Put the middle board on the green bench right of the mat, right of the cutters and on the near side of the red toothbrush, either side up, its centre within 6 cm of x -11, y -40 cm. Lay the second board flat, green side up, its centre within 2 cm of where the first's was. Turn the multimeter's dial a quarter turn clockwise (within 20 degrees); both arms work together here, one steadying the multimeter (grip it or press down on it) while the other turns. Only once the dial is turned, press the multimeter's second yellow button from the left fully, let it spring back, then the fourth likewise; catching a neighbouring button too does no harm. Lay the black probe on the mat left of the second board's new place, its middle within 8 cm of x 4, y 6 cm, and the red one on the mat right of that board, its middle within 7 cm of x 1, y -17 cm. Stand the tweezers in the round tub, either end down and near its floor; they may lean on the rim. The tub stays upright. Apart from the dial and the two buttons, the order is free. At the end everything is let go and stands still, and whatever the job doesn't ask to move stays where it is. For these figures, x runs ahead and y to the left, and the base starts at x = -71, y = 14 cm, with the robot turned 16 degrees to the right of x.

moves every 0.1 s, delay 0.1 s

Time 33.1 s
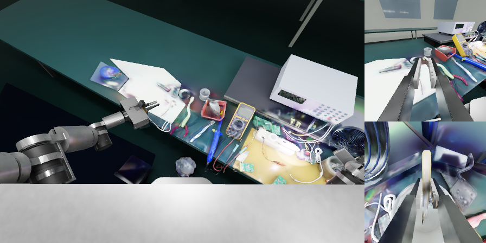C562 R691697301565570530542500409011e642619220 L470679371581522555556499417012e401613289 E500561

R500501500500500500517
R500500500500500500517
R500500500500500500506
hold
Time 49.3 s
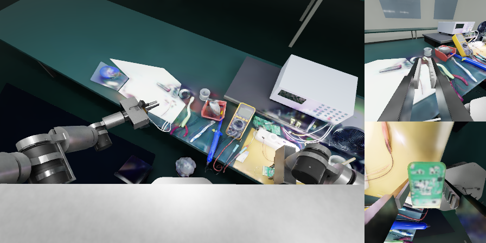C562 R597699289499600500470500404042e636623237 L470679371581522555556499417012e401613289 E500561

R507505496
R507505496500502500490
R509506496500504500490
R511507495500504500490
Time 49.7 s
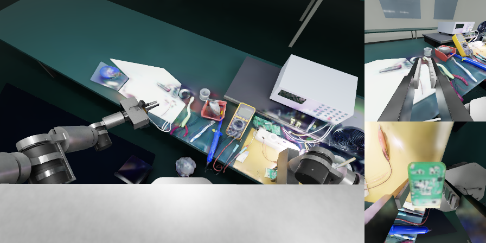C562 R601701287499600500467500406042e638622234 L470679371581522555556499417012e401613289 E500561

R507505496
R507505496499502500490
R509507495500503500490
R510507495500503500490
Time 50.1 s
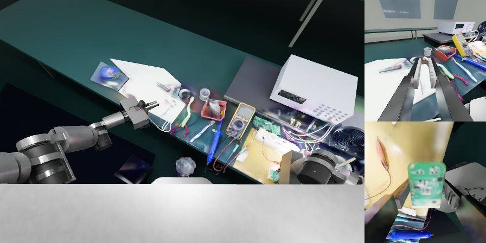C562 R605704285499600500463500407042e640621232 L470679371581522555556499417012e401613289 E500561

R507505496
R507505497500502500490
R510507495500503500490
R511507494500504499490
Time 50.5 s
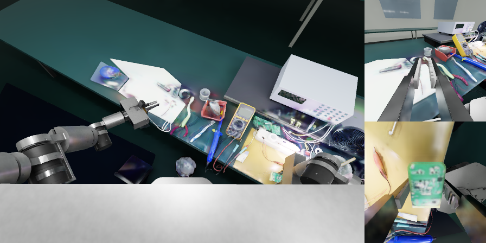C562 R608706283499600500460500408042e641620229 L470679371581522555556499417012e401613289 E500561

R506504496
R506505497500502500490
R509508496500503500490
R510508495500503500490
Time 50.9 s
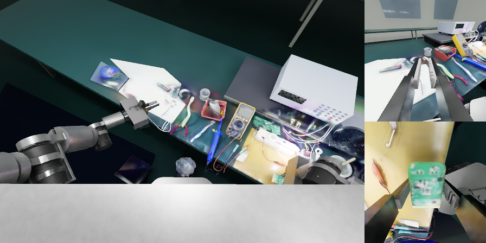C562 R612709281500600500456500410042e642620227 L470679371581522555556499417012e401613289 E500561

R506505497
R502507498
R502512498
R501509499
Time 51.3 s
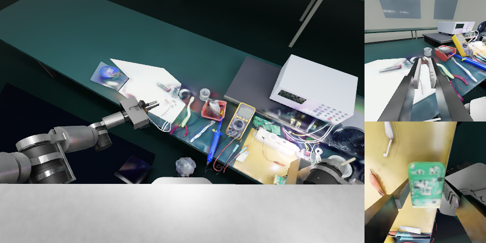C562 R614712280500600500453500412042e643619226 L470679371581522555556499417012e401613289 E500561

R500505500
R500505500
R500505500
R500503501500500500514
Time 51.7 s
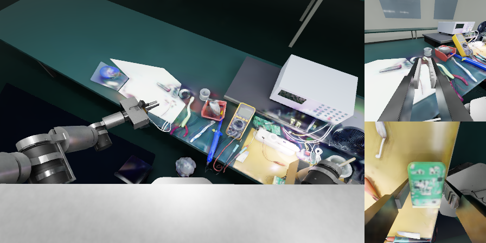C562 R615715280500600500453500412042e642620226 L470679371581522555556499417012e401613289 E500561

R500501501500500500512
R500500500500500500508
hold
hold
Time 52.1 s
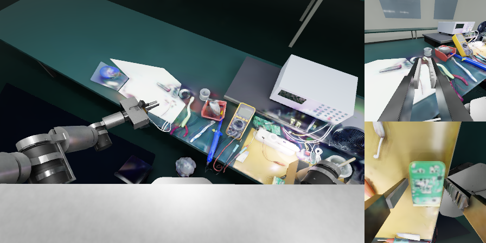C562 R615715280500600500453500412055e642620226 L470679371581522555556499417012e401613289 E500561

hold
R498484502
R497468504500498500500
R490469512500491500494
R483474520500486500494
R480476524500485500493
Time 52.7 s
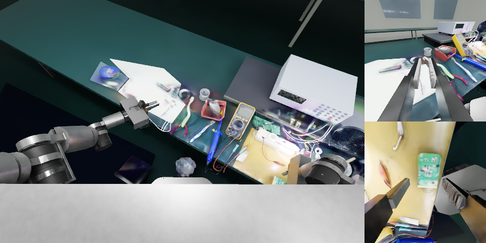C562 R611704283500600499462500408050e643619230 L470679371581522555556499417012e401613289 E500561

R479476524500484500495
R479476524501484500494
R479476525501484500495
R488487514500491500500
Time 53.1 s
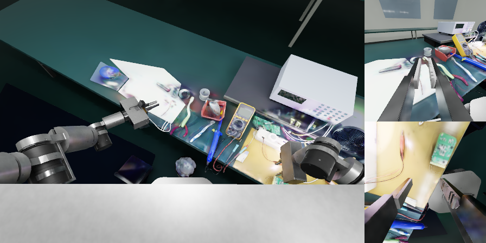C562 R603694293500600500485500401042e641620241 L470679371581522555556499417012e401613289 E500561

R497497504
hold
hold
hold
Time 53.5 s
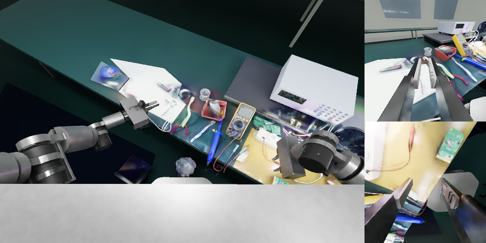C562 R600692296500600500490500401041e639620246 L470679371581522555556499417012e401613289 E500561

R497502502500499501500e498501502
R491507506499494501500e493502508
R483513512499488501500e487504516
R476518519499483502500e481504522
R472520523499479502500e476504526
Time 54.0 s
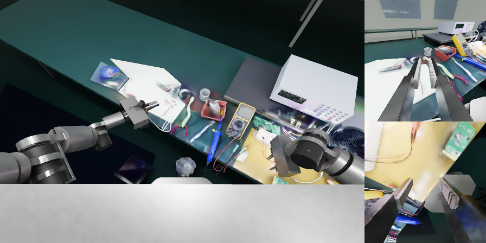C562 R596696299499600498503498400041e635621250 L470679371581522555556499417012e401613289 E500561

R470519526500478501500e473502529
R470517529501477501500e472500531
R472514530501477500500e471497530
R476510529501479499500e473495528
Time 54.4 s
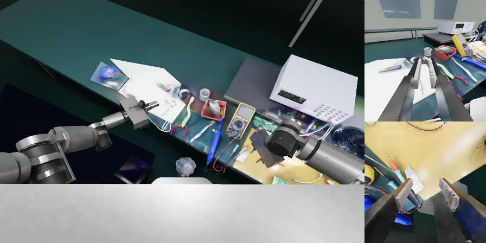C562 R584705310498600497537498407041e625622262 L470679371581522555556499417012e401613289 E500561

R481507526502482500500e477495522
R486504521502487500500e483495516
R492501512501493499500e490497510
R496500505501497500500e495499504
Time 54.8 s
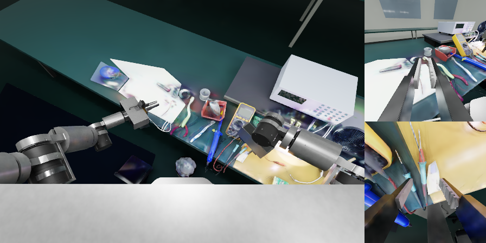C562 R577707320500600499558499418041e616620271 L470679371581522555556499417012e401613289 E500561

hold
hold
hold
hold
R500505499500499500491
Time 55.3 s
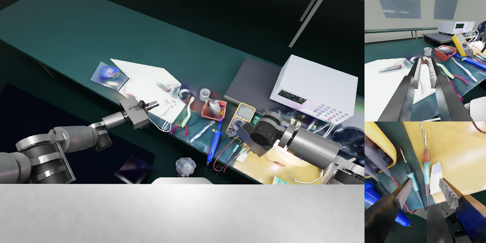C562 R576707321500600500559500419041e615620271 L470679371581522555556499417012e401613289 E500561

R500510497500498500491
R500512496500498500489
R500512497500498500490
R500512497500498500494
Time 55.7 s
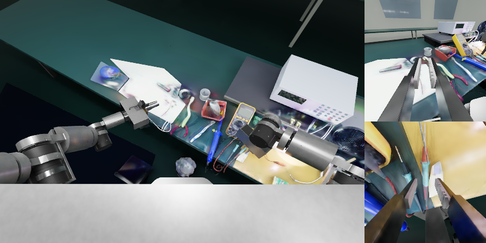C562 R577711320499600500561500421027e615620271 L470679371581522555556499417012e401613289 E500561

R500512498
R499509499
R499506500
R500505500
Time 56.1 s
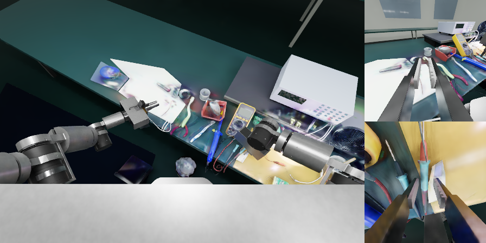C562 R577715320500600500562500422023e613621270 L470679371581522555556499417012e401613289 E500561

R500505500
R500503500500500500477
R499501500500500500477
R500500500500500500490
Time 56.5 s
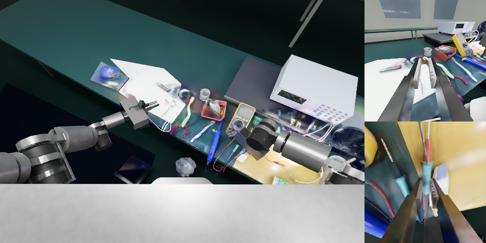C562 R577717320500600500562500422011e612621270 L470679371581522555556499417012e401613289 E500561

R500500500500500500490
R500500500500500500490
R504489495
R508478490
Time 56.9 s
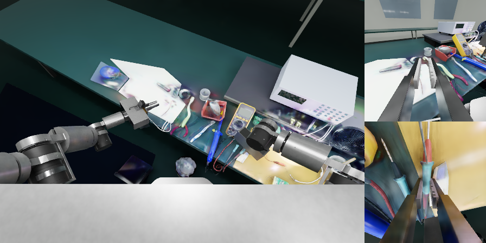C562 R577716319500600500563500422011e614621269 L470679371581522555556499417012e401613289 E500561

R518476482
R524476476500499500490
R527477473
R527476473
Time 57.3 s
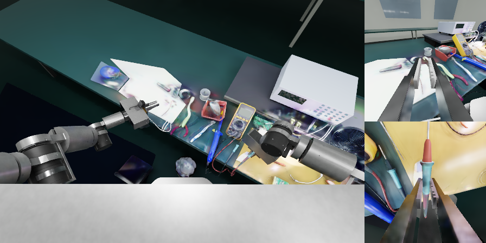C562 R584705311499600500564501423011e626621263 L470679371581522555556499417012e401613289 E500561

R527476473499499499490
R526476473
R526476473
R526477473
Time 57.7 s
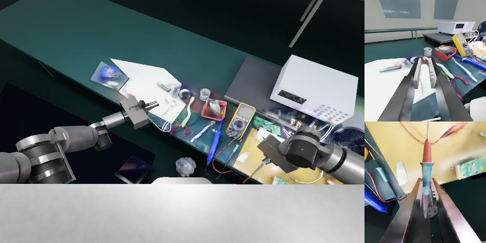C562 R594694300500600500565500424010e638619254 L470679371581522555556499417012e401613289 E500561

R516487484
R505497496
hold
hold
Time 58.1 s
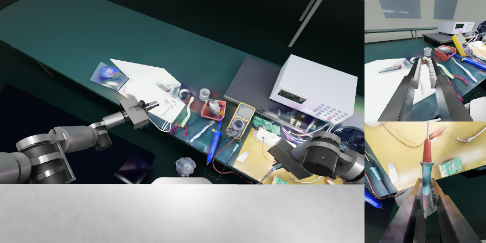C562 R600690294500600499564499424010e644617248 L470679371581522555556499417012e401613289 E500561

hold
hold
R505505497500499501490e504499494
R518515488498500502490e511496481
R536526477497501503490e519492467
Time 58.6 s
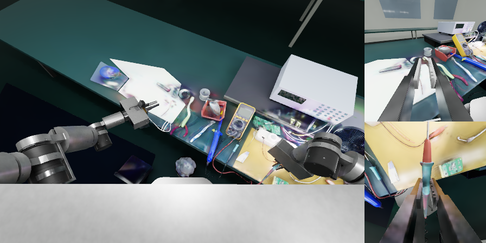C562 R601691293499600499565500424010e646616245 L470679371581522555556499417012e401613289 E500561

R554532470497500503491e526485456
R569532465e528478453
R576525466501500499491e527472455
R578516468503499497491e524470460
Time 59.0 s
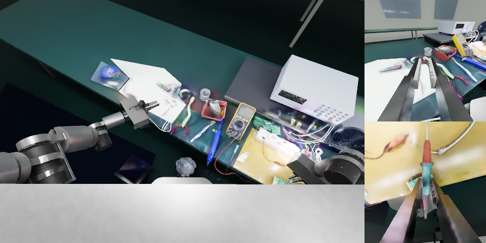C562 R625704281496600497565500424010e655609229 L470679371581522555556499417012e401613289 E500561

R567508475503498496491e518473471
R540503485501498497491e510483485
R515500494e504494495
R503500499
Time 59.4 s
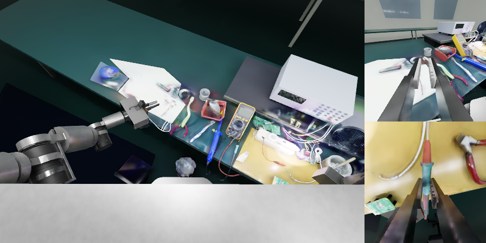C562 R648707272500600500567500426010e662600219 L470679371581522555556499417012e401613289 E500561

hold
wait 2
R502504503
R505509506
R504508506
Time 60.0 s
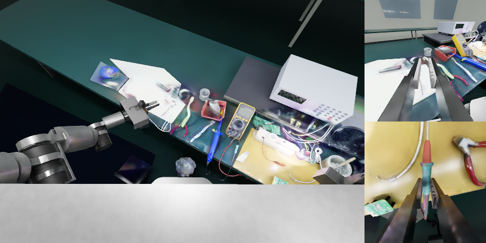C562 R650708272501600499567499426011e662600219 L470679371581522555556499417012e401613289 E500561

R503508506
R505509507
R504507506
R502508504
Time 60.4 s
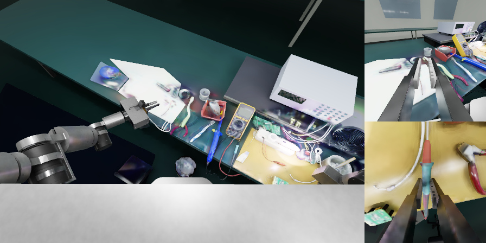C562 R652711275501600499567499426011e660603221 L470679371581522555556499417012e401613289 E500561

R502511503
R501509502
R500505502
R499504501
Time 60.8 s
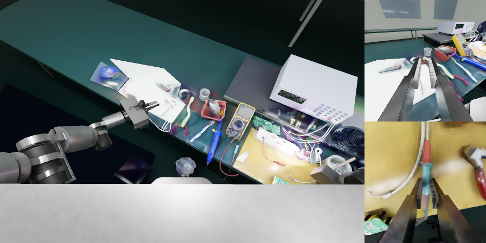C562 R653715276500600499567499426011e659605223 L470679371581522555556499417012e401613289 E500561

R499505500
R500503500500500500517
R500500501500500500517
R500500500500500500507
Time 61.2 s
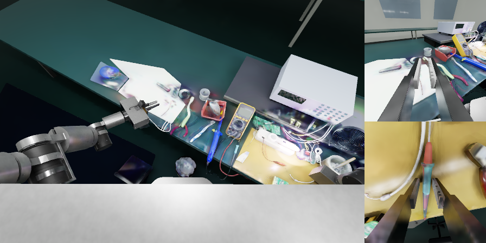C562 R652716276500600499567499426024e658605223 L470679371581522555556499417012e401613289 E500561

hold
hold
hold
R495483504
R490466507
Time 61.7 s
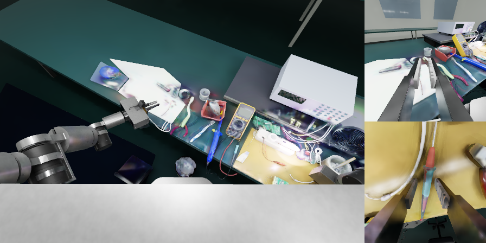C562 R652715276500600499567500426027e659605224 L470679371581522555556499417012e401613289 E500561

R479464516
R468468522
R462470526
R462470526
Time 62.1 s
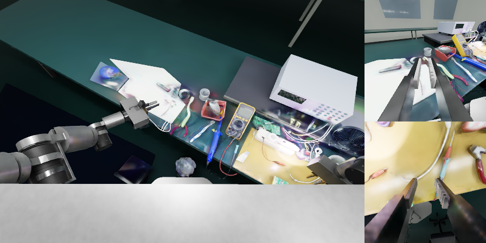C562 R641701283500600499567499426027e660604227 L470679371581522555556499417012e401613289 E500561

R463471527
R463471527
R479483515
R494495505
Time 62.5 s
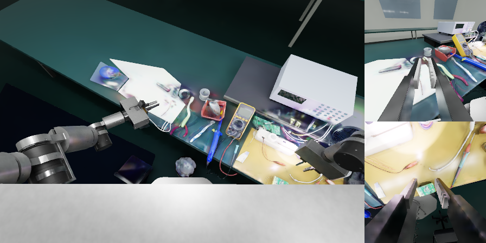C562 R626689294500600499567499426027e655610237 L470679371581522555557499418012e401613289 E500561

hold
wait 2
R492505502500499501500e497503503
R471518507498496504500e486510516
R446530514496493506500e473517533
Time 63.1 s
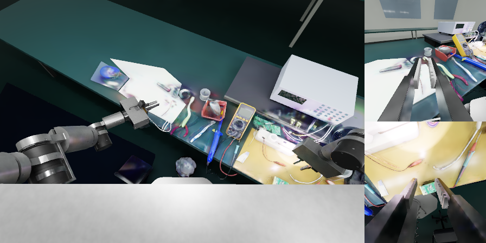C562 R622690295499600498568500427027e652611241 L470679371581522555556499417012e401613289 E500561

R425535522496489506500e460519548
R416533529498485504500e449515557
R421526535500483501500e444506559
R430515540503483499500e443497557
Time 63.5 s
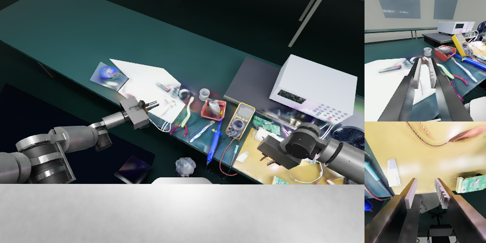C562 R592705305493600493580501440027e636617260 L470679371581522555556499417012e401613289 E500561

R444506541506485496500e448490548
R460500538506488495500e457488537
R477497526504493497500e473491522
R491498511502498499500e491496508
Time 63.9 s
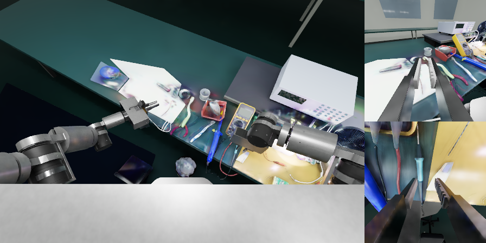C562 R571708320499600498591500457027e616615279 L470679371581522555556499417012e401613289 E500561

R498500502
hold
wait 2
R500505499
R500510498500502500500
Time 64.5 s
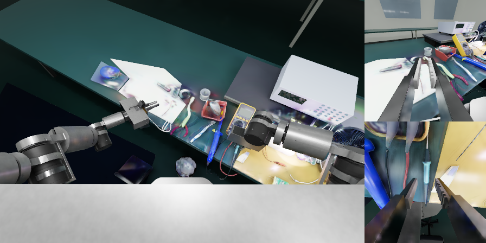C562 R569708322500600499591500458027e614614280 L470679371581522555556499417012e401613289 E500561

R499512499
R499512498500502500500
R500511498
R500512499
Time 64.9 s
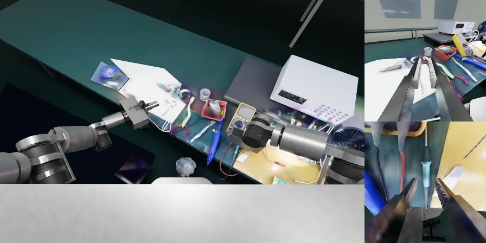C562 R569712322500600499590500455027e612615279 L470679371581522555556499417012e401613289 E500561

R499509500
R499506499
R500505500
R500505500
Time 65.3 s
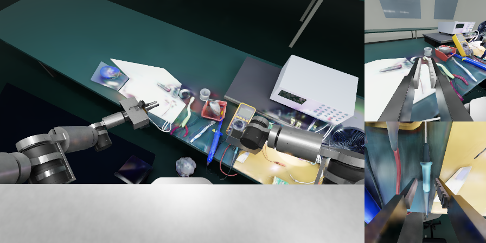C562 R569716322500600500589500455027e610616279 L470679371581522555556499417012e401613289 E500561

R500503500500500500473
R500501500500500500473
R500500499500500500490
R500500500500500500491
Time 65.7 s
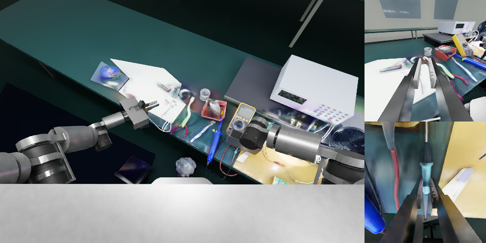C562 R569717322500600500589500455010e609616279 L470679371581522555556499417012e401613289 E500561

R500500500500500500491
R508487495
R516474491500499500491
R529472486
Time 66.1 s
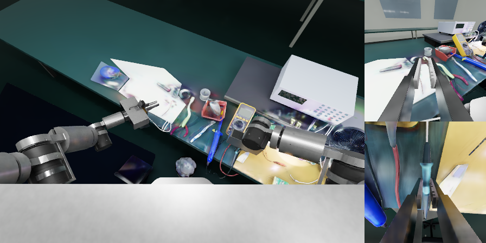C562 R571713320500600499590500456010e614615278 L470679371581522555556499417012e401613289 E500561

R536473481500498500491
R524485488
R508497497
hold
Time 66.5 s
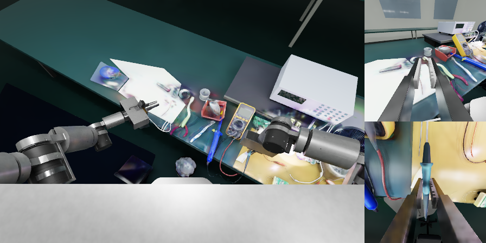C562 R581704315500600499590500457010e628614274 L470679371581522555556499417012e401613289 E500561

hold
hold
hold
hold
R505504498
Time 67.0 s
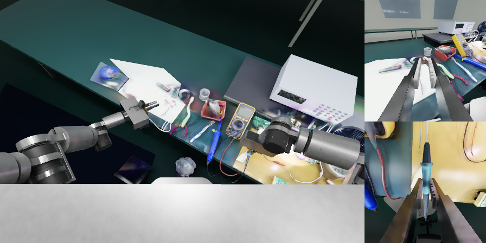C562 R581704315500600499591500458010e628614274 L470679371581522555556499417012e401613289 E500561

R509507495
R510507494
R510507494
R510508494
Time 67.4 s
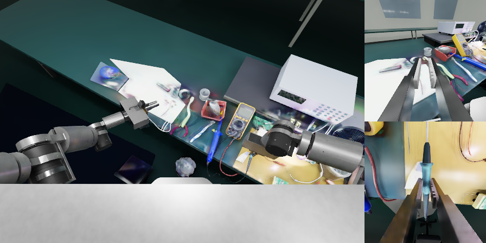C562 R584707313500600499590500457011e630614272 L470679371581522555556499417012e401613289 E500561

R510507494500499500490
R511507494
R511508494
R510508495
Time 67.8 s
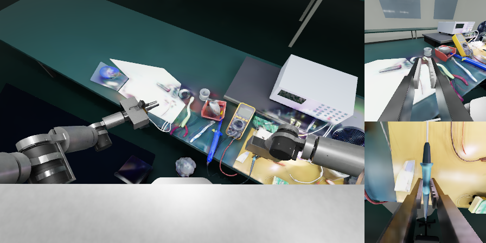C562 R589710310500600499591500458011e633615269 L470679371581522555556499417012e401613289 E500561

R509508495500499500490
R509510495
R507508496
R503505498
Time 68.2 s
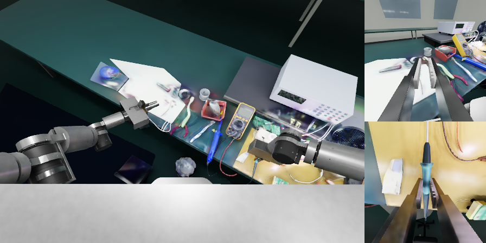C562 R592713308499600500591500459011e635615266 L470679371581522555556499417012e401613289 E500561

R500505500
R499505500
R500504500
R500502500500500500517
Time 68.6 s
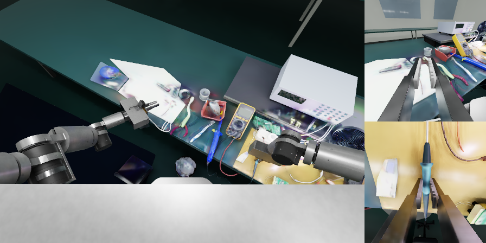C562 R593715308500600500591500459011e635615266 L470679371581522555556499417012e401613289 E500561

R500501500500500500517
R500500500500500500507
hold
hold
